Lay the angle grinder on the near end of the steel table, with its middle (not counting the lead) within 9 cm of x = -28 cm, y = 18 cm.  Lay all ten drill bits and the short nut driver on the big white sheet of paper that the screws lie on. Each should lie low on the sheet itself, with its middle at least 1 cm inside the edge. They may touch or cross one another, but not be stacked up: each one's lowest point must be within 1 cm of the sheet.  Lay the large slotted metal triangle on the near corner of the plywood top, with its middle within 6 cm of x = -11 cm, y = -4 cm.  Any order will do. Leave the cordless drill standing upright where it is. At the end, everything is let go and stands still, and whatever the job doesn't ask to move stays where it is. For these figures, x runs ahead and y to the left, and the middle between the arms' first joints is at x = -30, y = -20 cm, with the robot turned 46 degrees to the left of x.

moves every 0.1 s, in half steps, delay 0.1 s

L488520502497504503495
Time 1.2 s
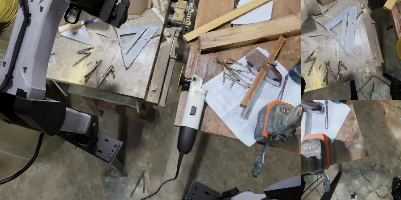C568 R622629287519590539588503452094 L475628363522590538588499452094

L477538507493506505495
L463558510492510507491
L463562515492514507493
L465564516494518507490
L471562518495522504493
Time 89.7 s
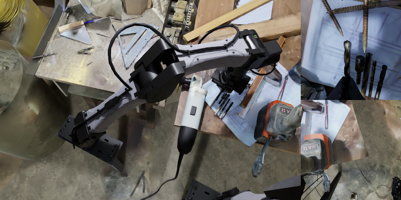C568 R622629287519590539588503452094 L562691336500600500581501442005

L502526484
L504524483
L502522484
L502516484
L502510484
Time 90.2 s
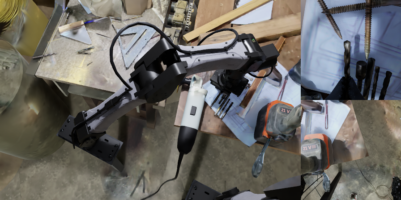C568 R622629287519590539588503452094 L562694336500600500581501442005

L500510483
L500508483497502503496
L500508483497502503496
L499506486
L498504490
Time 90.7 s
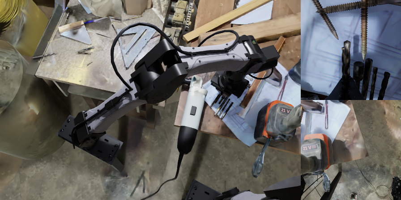C568 R622629287519590539588503452094 L563695335500600500581501441005

L497502497
L496500500
L496500500
L496500500
L496500500
L496500500
L496500500
L496500500
L496500500
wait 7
L501498502500500500514
L501498502500500500507
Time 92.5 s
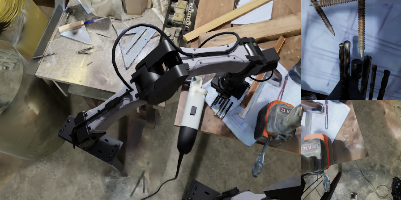C568 R622629287519590539588503452094 L562695334499600500580501441006

hold
hold
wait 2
L503498501
L497468503
L491440505
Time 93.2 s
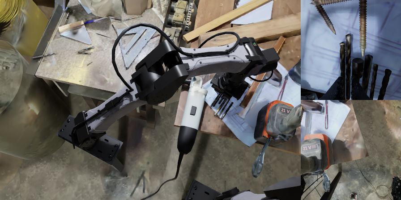C568 R622629287519590539588503452094 L562695333498600499580501441012

L460410518499506498500
L430390529501512497500
L403378538501516497500
L396368541504518494500
L406388534503518492500
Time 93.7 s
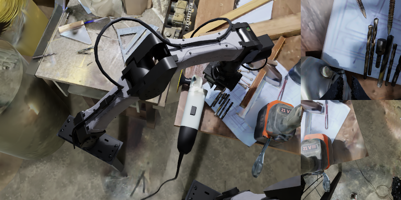C568 R622629287519590539588503452094 L552684338495600498579503439012

L412416528502520495500
L413446525501520497500
L413462525501520497500
L413466525502518495505
L419466529505518492505
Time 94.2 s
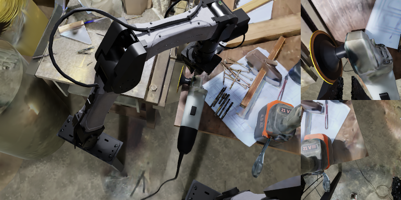C568 R622629287519590539588503452094 L534674344494600496575502434013

L424468532506518489500
L428472537508520486500
L432474540509520486500
L432476540509520486500
L434476539512520487500
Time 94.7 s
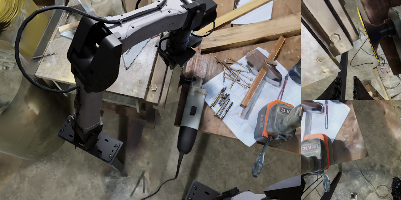C568 R622629287519590539588503452094 L516672350492600494571501430016

L434478539512520487500
L432480540512520487500
L430480540513520489500
L429482538513522489505
L429482538511522489505
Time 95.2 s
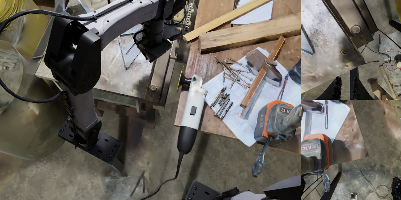C568 R622629287519590539588503452094 L499671356494600494568499426017

L427486539512522491500
L427490539512522491500
L428498537512522493500
L428502537514524492500
L431506538514524492500
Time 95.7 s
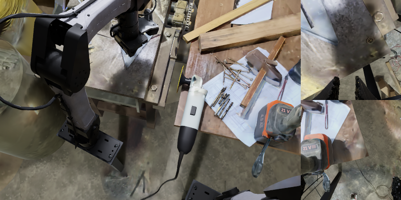C568 R622629287519590539588503452094 L483673362495600492563497423020

L430510540517524493500
L431512542517522493505
L431514542517522493505
L431516544517522495500
L431518544516524496500
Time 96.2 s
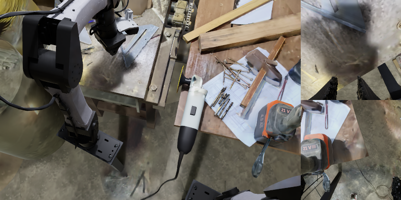C568 R622629287519590539588503452094 L467678367497600492559495419025

L431524544514524497500
L429528543513522499500
L428536541509522501500
L427536539509522501500
L426536542509522501500
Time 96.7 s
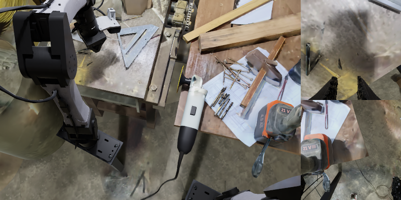C568 R622629287519590539588503452094 L452683373499600495553496415025

L428530541509522501500
L450520537511520500500
L457512538511518502505
L460504541514516503505
L460504541514514503500
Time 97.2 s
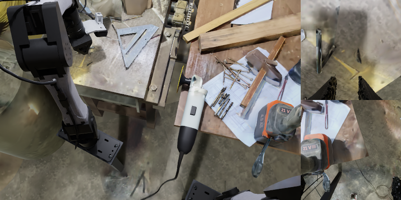C568 R622629287519590539588503452094 L441690376500600493547494412028

L461502539514512503500
L468498534512510504500
L473496534512510504500
L474496532512508504500
L473498530512508504500
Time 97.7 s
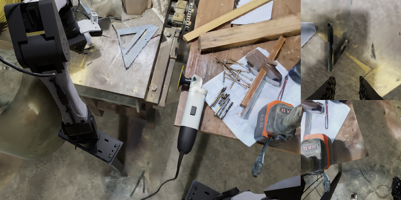C568 R622629287519590539588503452094 L436692379500600494544494410029

L475498529510508505500
L475498529510508503500
L477496528510506505500
L482492524510506505500
L485490523512506504500
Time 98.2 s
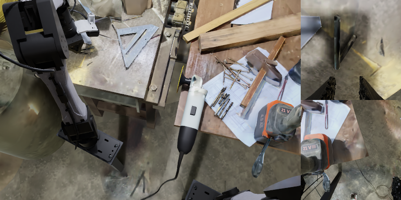C568 R622629287519590539588503452094 L433693380500600494543494410029

L488490524510504505500
L490490523510504505500
L489490521510504505500
L490492519510504503500
L492494512507502502500
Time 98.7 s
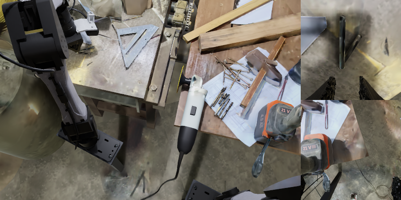C568 R622629287519590539588503452094 L433693381500600496541497409029

L495494508
L498494505
L499494503
L500494500
L500496500
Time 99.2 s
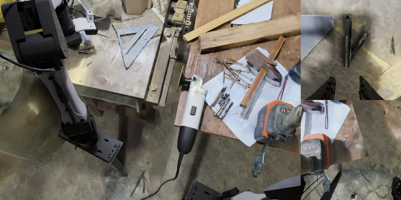C568 R622629287519590539588503452094 L432693383499600498541499409029

L500496500
L500496500
L500496500
L500496500
L500496500
L500496500
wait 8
L500516500
L500528500
L500534500
L502542495
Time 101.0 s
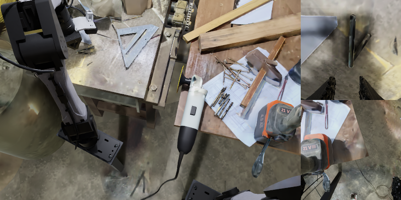C568 R622629287519590539588503452094 L431692384499600501541501409029

L505546490494500500500
L503550486491500499500
L503550486491500499500
L505550485491500499500
L505554481489500498500
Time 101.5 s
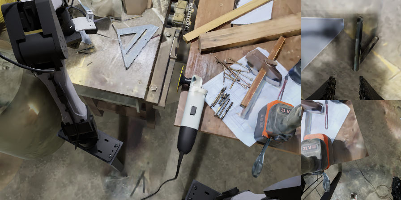C568 R622629287519590539588503452094 L431694385498600504541504409029

L505558481489500498500
L505554481489500498500
L505552481487500499500
L505546481487500499500
L505544481487500499500
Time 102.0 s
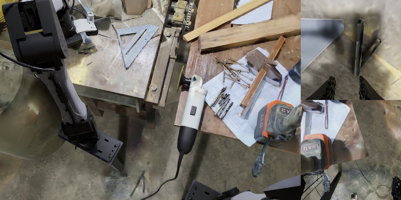C568 R622629287519590539588503452094 L431696385498600504541505409029

L505542481489500498500
L505542481489500498500
L505536481489500498500
L504522488493500498500
L501506497
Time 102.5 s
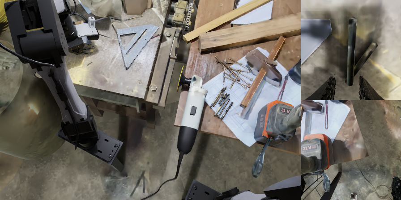C568 R622629287519590539588503452094 L431701383499600499541500409029

L502500499
hold
hold
L499498498500500500471
L500498500500500500471
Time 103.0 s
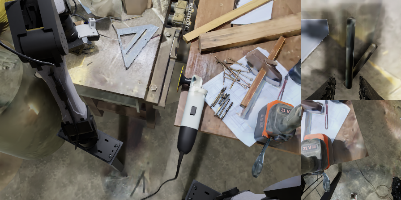C568 R622629287519590539588503452094 L431702383499600499541500409020

L500498500500500500489
L501500497498500501494
L501500497498500501495
L499500498500500500495
L501470497
L501440497
L529406487499496498495
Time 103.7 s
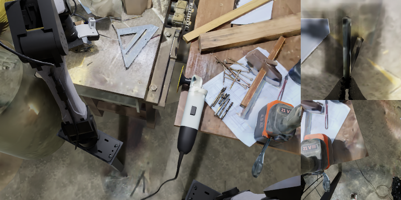C568 R622629287519590539588503452094 L431701383499600499541499409007

L554376479502492499495
L588364468504488500495
L611368455504486500495
L611388448500484500495
L599402446497480499495
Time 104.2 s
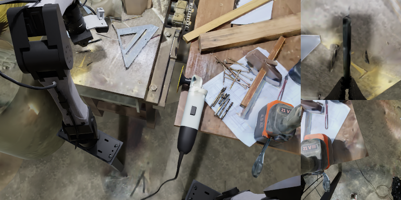C568 R622629287519590539588503452094 L445684379498600500543500410007

L584418452497480499495
L578426457500480500495
L576436458504482499495
L576442459504482499495
L577452461506482498495
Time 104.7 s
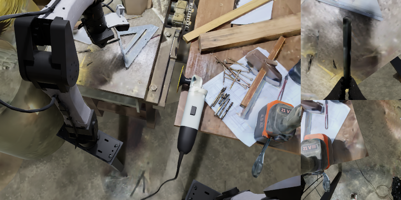C568 R622629287519590539588503452094 L462675370497600497550498413007

L579460461506482498495
L581466460506482498495
L580470458506482498495
L578474457503482497495
L576476458503482497495
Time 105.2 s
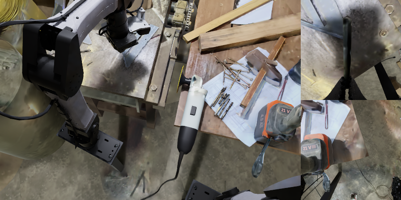C568 R622629287519590539588503452094 L479672364497600498555500417007

L576476458503482497495
L578476459503482497495
L582476462503482497495
L583476465503482497495
L584478467503482497495
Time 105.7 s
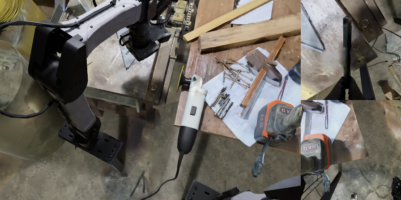C568 R622629287519590539588503452094 L495671355497600498561501420007

L582484468501482497495
L581484466501484497495
L583484465501484497495
L585482465501484497495
L583482465501484497495
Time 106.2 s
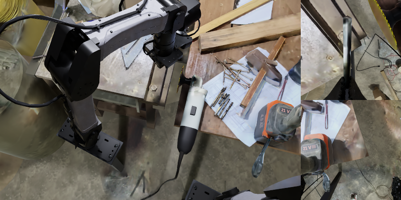C568 R622629287519590539588503452094 L511671348497600499566501424007

L583484465499482498495
L581484464499484498495
L582486462499484498495
L579488461499484498495
L578494459499484498495
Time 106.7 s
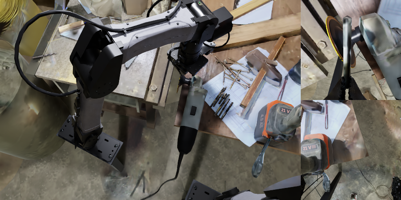C568 R622629287519590539588503452094 L528671342498600500571501429007

L576502459499486498495
L575514460498486501495
L572522463498486501495
L569532467497486499495
L564538466499486498495
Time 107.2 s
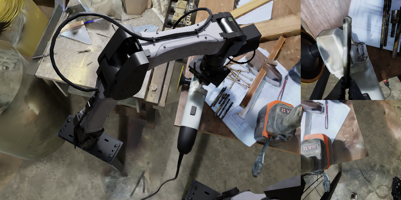C568 R622629287519590539588503452094 L543676335497600500576502435007

L564542471500488496495
L568542476501488491495
L561530485502492489495
L546534491501494491495
L538528494503496490495
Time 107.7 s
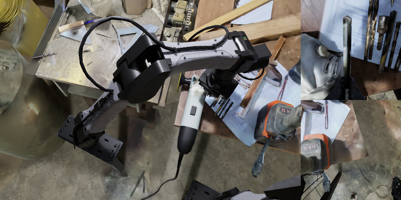C568 R622629287519590539588503452094 L550686330494600499580504440007

L532522494503498490495
L527524492501500491495
L520528490
L516528492
L516526492
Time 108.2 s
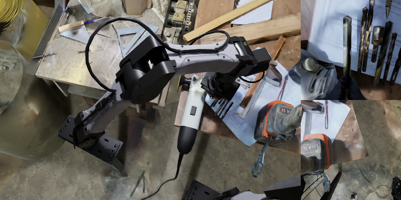C568 R622629287519590539588503452094 L553691330497600500581502441007

L514524492
L514524492
L513520490
L514514492
L514508492
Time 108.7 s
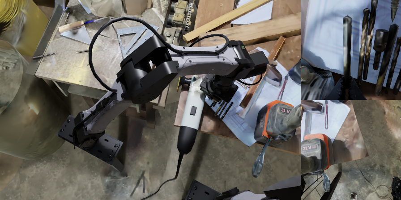C568 R622629287519590539588503452094 L553694330497600500581502441006

L512506491
L512506491
L510506492
L510506492
L506504493
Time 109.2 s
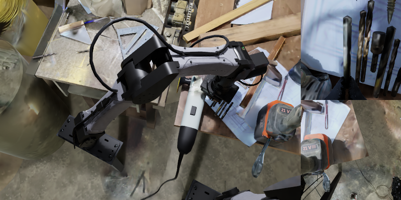C568 R622629287519590539588503452094 L554695330498600500581502441006

L505502496
hold
hold
hold
L500498500500500500514
L500498500500500500507
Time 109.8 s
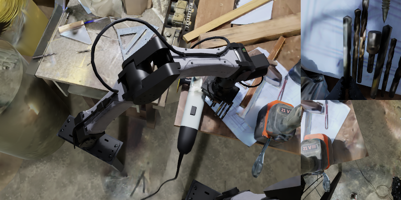C568 R622629287519590539588503452094 L555695329498600500580501441007

hold
hold
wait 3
L496468501
L493436503500504500500
L471396513500512500500
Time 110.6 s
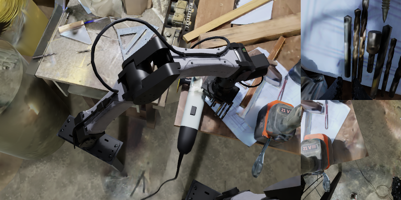C568 R622629287519590539588503452094 L555695329498600499581501441014

L449364522500522500500
L422360531501528502500
L408358538502528499500
L401388543501528497500
L398420540500528500500
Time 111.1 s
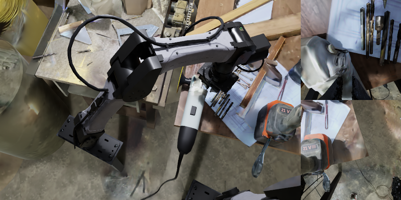C568 R622629287519590539588503452094 L548677334499600500574501433014

L392456536500528504500
L393474533500528504500
L397478534501528502504
L405472537501528497500
L413470540503528492500
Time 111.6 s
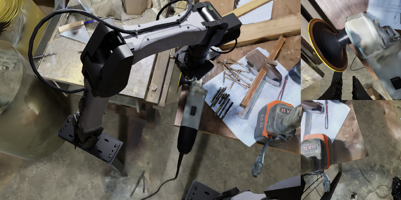C568 R622629287519590539588503452094 L528673341494600497565501424015

L417472541505528492500
L417476541505528492500
L419478540505530492500
L417478541505530492500
L417480541505530492500
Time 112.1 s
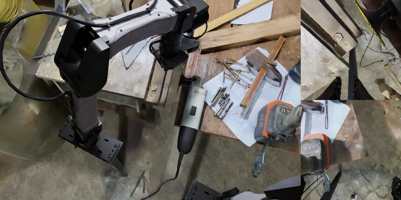C568 R622629287519590539588503452094 L511672349495600496556500417017

L416480539508530493505
L418484538508530493505
L418488536506532493500
L418492538506532493500
L418498536507532495500
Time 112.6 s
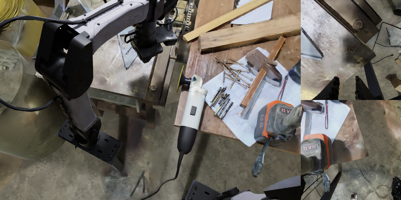C568 R622629287519590539588503452094 L495672357496600496546498411021

L419504534507532495500
L421508533509532495500
L422510537509532495500
L422512537510532494500
L423514539511532496500
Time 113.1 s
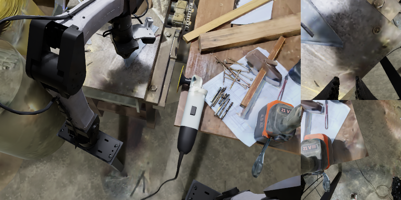C568 R622629287519590539588503452094 L479677363497600495534496406021

L424518536509532496505
L425518538509532496505
L423522539507532497500
L421530535504532500500
L422536532503532501500
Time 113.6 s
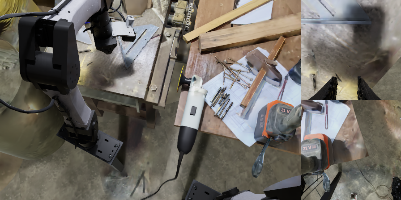C568 R622629287519590539588503452094 L464681371499600499522499402025

L422536532501532502500
L421534533503530501500
L422530532503530501500
L443516529504524500500
L453508527506522500505
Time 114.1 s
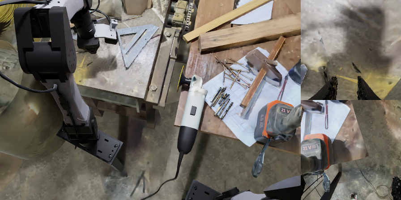C568 R622629287519590539588503452094 L449689376499600496510496401025

L458504529507520502505
L458502529507518502500
L459502527507516502500
L466498522505512502500
L471496518505512502500
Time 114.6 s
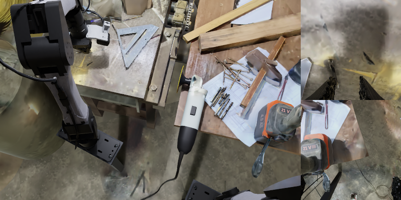C568 R622629287519590539588503452094 L443692380499600497501497400029

L472496517505510502500
L470496516504508500500
L470496516503508501500
L471496518505508502500
L477494513505508502500
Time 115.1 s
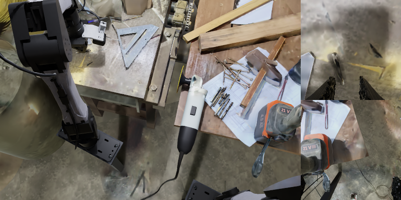C568 R622629287519590539588503452094 L440694382499600498497497400029

L480492510503506501500
L483492507
L485492506
L486492503
L488492502
